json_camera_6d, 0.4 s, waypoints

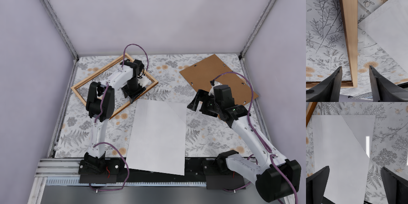R 217 28 896, -35 -18 92, 89 25 39, 87. L -134 -19 1052, 0 51 86, 66 64 -38, 45. Camera 959, -2 -49 -87
{"right": {"position": [0.217, 0.028, 0.896], "rotation": [0.299, -0.951, -0.072, 0.887, 0.250, 0.388], "gripper": 0.087}, "left": {"position": [-0.134, -0.019, 1.052], "rotation": [0.747, -0.569, 0.343, 0.664, 0.642, -0.383], "gripper": 0.045}}

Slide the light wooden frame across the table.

{"right": {"position": [0.217, 0.028, 0.896], "rotation": [0.299, -0.951, -0.072, 0.887, 0.250, 0.388], "gripper": 0.087}, "left": {"position": [-0.132, -0.006, 1.084], "rotation": [0.747, -0.582, 0.322, 0.665, 0.647, -0.373], "gripper": 0.040}}
